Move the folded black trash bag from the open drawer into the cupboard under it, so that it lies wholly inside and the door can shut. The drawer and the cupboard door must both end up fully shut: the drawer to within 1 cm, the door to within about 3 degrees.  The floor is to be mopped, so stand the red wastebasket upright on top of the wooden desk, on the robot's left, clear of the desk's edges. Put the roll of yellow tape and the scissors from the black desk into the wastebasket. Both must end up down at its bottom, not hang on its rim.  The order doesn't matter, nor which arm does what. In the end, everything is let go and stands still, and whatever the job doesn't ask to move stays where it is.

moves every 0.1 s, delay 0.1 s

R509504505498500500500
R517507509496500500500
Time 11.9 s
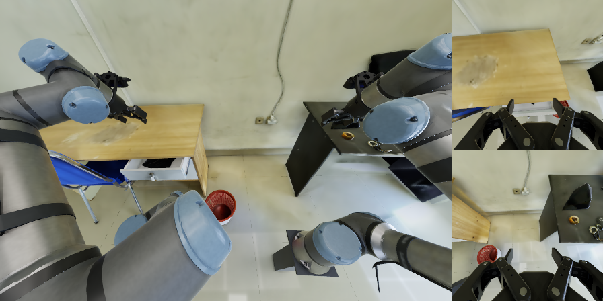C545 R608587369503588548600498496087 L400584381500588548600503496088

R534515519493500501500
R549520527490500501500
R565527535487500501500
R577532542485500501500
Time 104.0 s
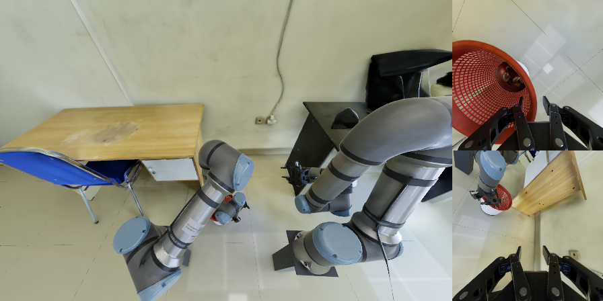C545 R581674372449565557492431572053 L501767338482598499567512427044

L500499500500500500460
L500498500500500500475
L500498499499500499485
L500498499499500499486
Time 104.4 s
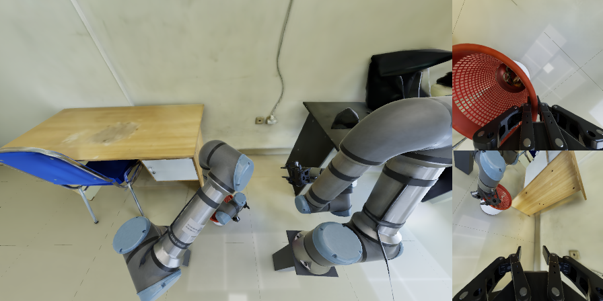C545 R581674372449565557492431572053 L501767338482598500567512427015

L501498500500500499486
L501499501
hold
hold
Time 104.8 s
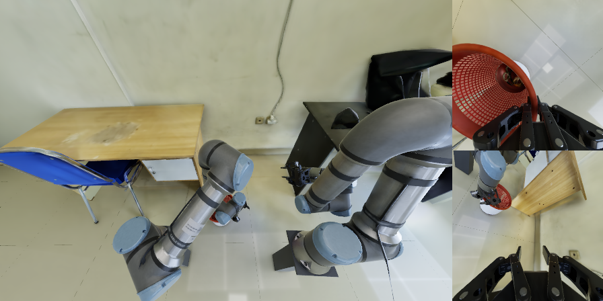C545 R581674372449565557492431572053 L501767338482598499567511426015

hold
hold
hold
hold
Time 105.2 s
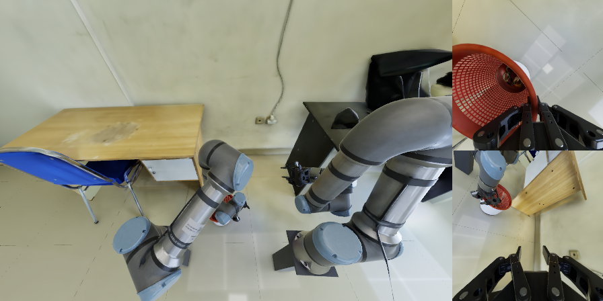C545 R581674372449565557492431572053 L501767338483598500567511427015

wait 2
L499491499
L499482499
L500468499
L501457499
L504446499
L506438499
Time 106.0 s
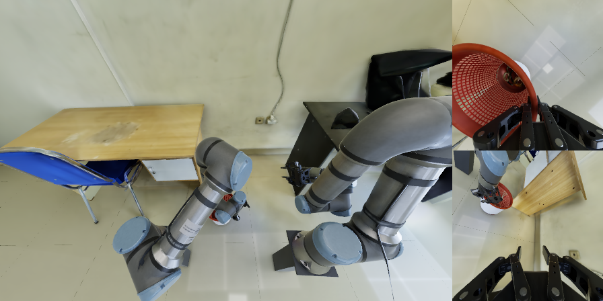C545 R581674372449565557492431572053 L501761338482598500567512427015

L510425500
L513413500
L516403500
L518396500
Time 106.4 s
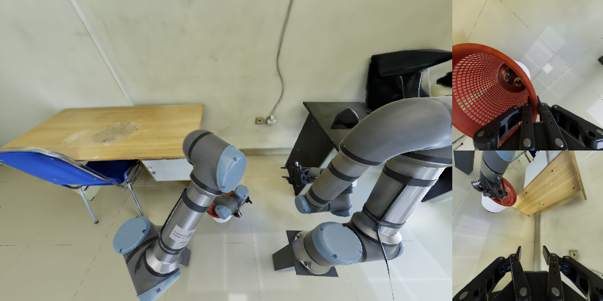C545 R581674372449565557492431572053 L503746339482598500567512427015

L519391500
L519389499
L518387500
L517386500
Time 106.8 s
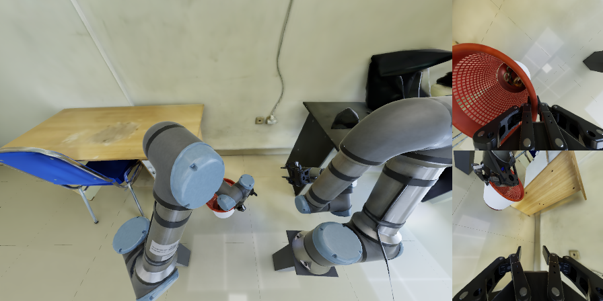C545 R581674372449565557492431572053 L507722339482598499567512427015

L514385501
L512385501
L510385501
L507385502
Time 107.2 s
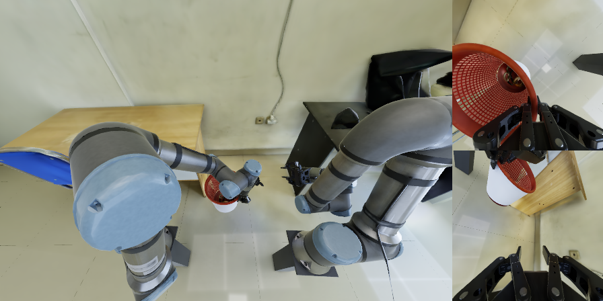C545 R581674372449565557492431572053 L512691340482598499567512427015

L505384502
L502384503
L501384503
L499384503
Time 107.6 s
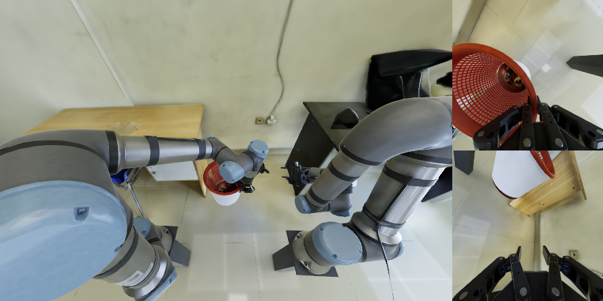C545 R581674372449565557492431572053 L514664340482598499567512427015

L498384504
L498384504
L497384504
L497384504
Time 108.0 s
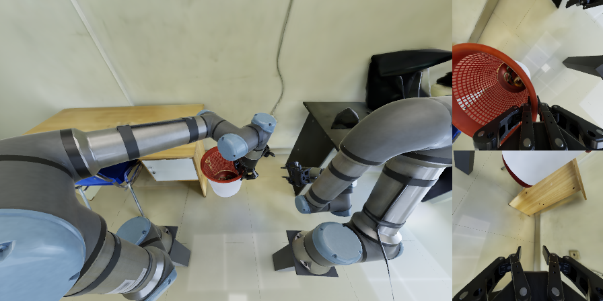C545 R581674372449565557492431572053 L514636342482598499567512427015

L497384504
L497385504
L491386508
L486388512
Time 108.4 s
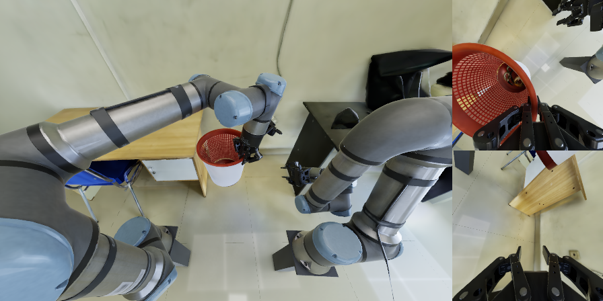C545 R581674372449565557492431572053 L514608343482598499567512427015

L471397521
L458404530
L441424540
L428440549
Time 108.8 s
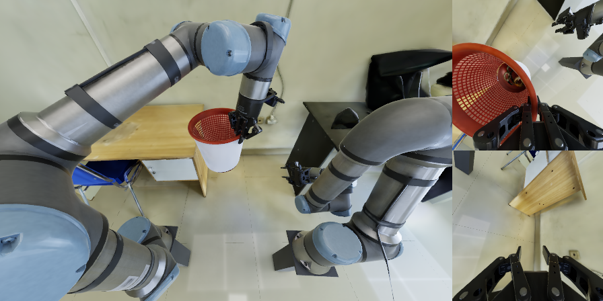C545 R581674372449565557492431572053 L508583348483598500567512427015

L418462555
L411477558
L408489560
L406497560
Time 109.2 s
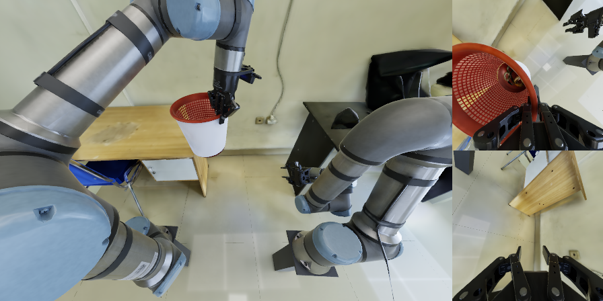C545 R581674372449565557492431572053 L493572359482598499567511427015

L405502561
L404504561
L404505561
L404506561
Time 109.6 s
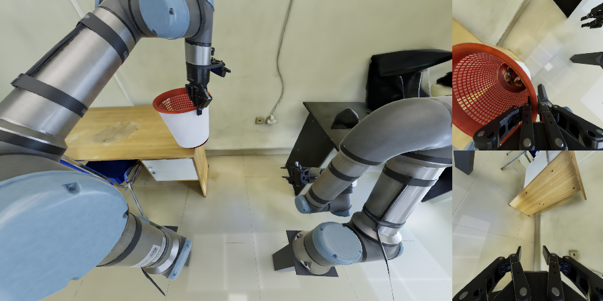C545 R581674372449565557492431572053 L467571376482598499567511427015

L404506561
L404506562
L408507559
L413507556
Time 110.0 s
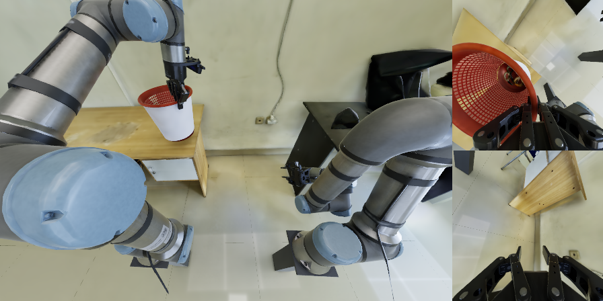C545 R581674372449565557492431572053 L445573391483598499567511427015

L425512548
L436517541
L455528529
L470536519
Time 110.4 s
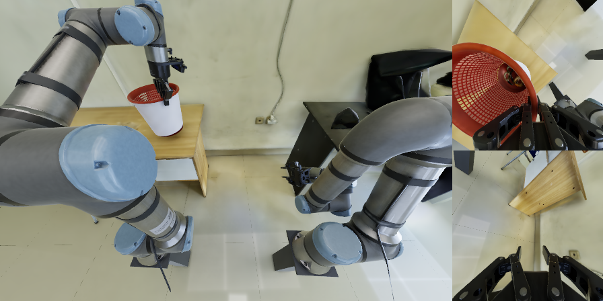C545 R581674372449565557492431572053 L426575404483598500567512427015

L483537511
L491535505
L495528502
L498522500
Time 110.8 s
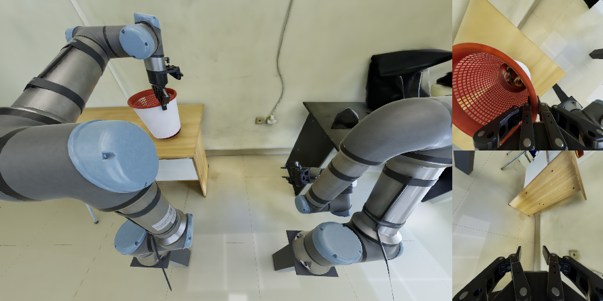C545 R581674372449565557492431572053 L421584408483598499567511427015

L499515500
L499509499
L499505499
L499502499
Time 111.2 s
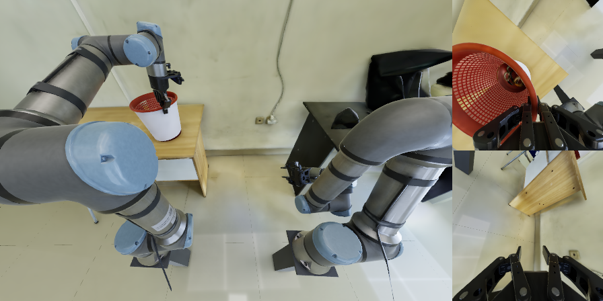C545 R581674372449565557492431572053 L421588408482598499567511427015

hold
hold
hold
L501501498499500500530
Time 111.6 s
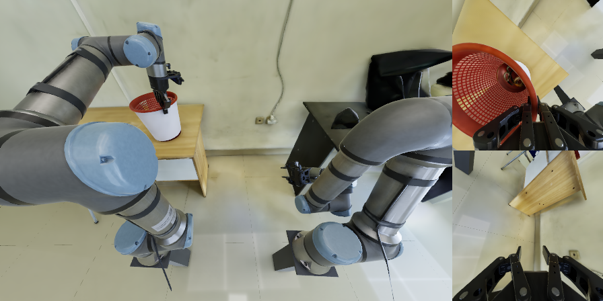C545 R581674372449565557492431572053 L420588408482598500567512427015

L502501497499500500530
L502501497499500500530
L502500497499500500530
L504491498500500500526
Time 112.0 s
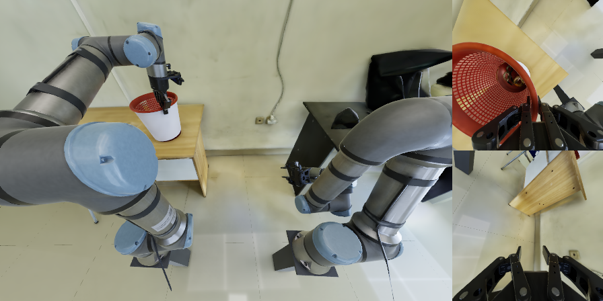C545 R581674372449565557492431572053 L421588407482598499567511427025

L505482499500500500511
L507469499
L509459499
L513450496
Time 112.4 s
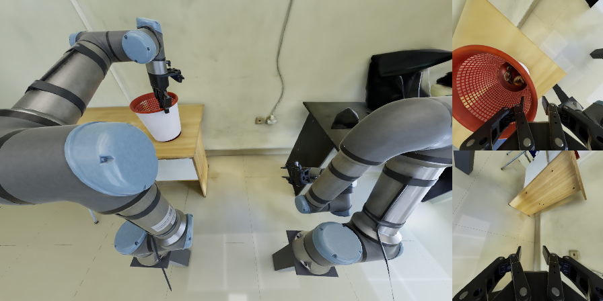C545 R581674372449565557492431572053 L422585407482598499567511427044

L517445493
L521445489
L524446485
L522456485
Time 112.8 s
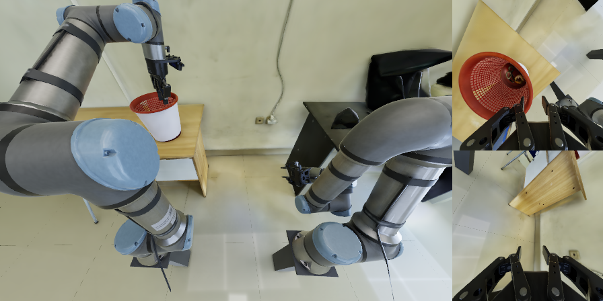C545 R581674372449565557492431572053 L425572406482598499567512427044

L518465487
L512477491
L507487494
L504493497
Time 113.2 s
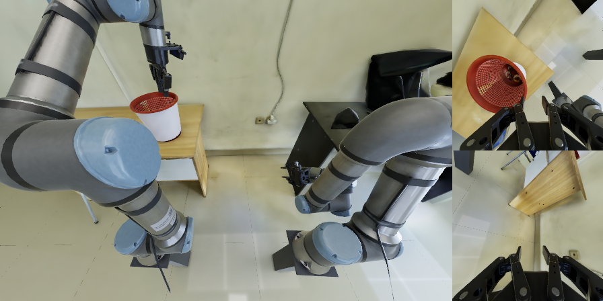C545 R581674372449565557492431572053 L430563403482598499567512427044

L502497498
L501499499
hold
hold
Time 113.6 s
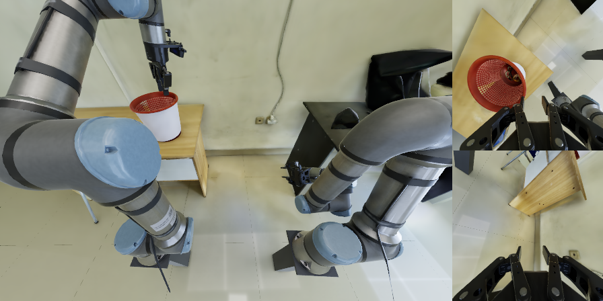C545 R581674372449565557492431572053 L431561402482598499567512427044

hold
hold
hold
hold
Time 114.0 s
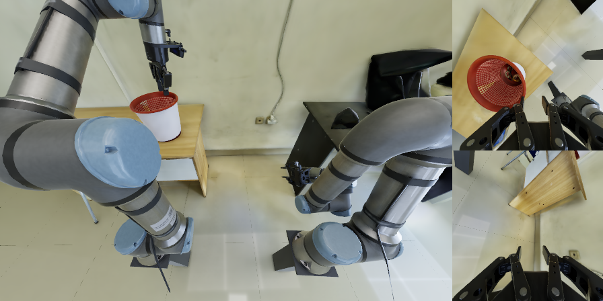C545 R581674372449565557492431572053 L431561402482598499567511427044

hold
hold
hold
hold
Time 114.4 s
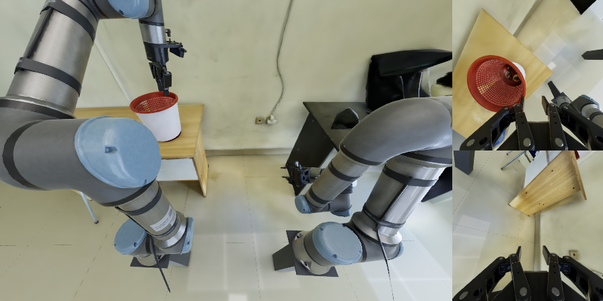C545 R581674372449565557492431572053 L431561402482598499567511427044

hold
hold
hold
hold
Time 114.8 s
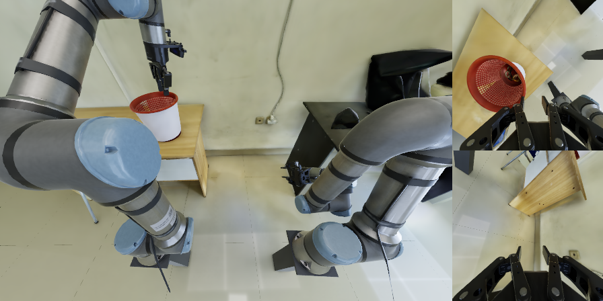C545 R581674372449565557492431572053 L431562402482598499567511426044

done
